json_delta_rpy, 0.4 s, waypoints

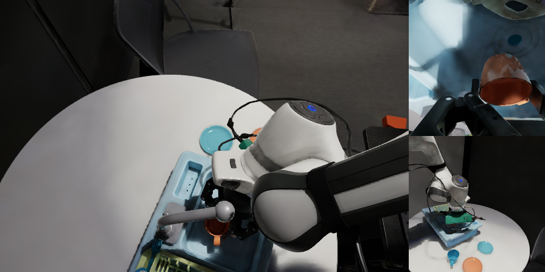R 632 32 93, 33 37 -87, -76 65 -2, 58. Camera 652 127 721, 4 -45 -89, -100 -10 0

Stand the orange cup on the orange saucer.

{"arm": {"position": {"x": -53.9, "y": -65.5, "z": 70.0}, "rotation": {"roll": 0.0, "pitch": 1.4, "yaw": -0.1}, "grip": 0.21}}
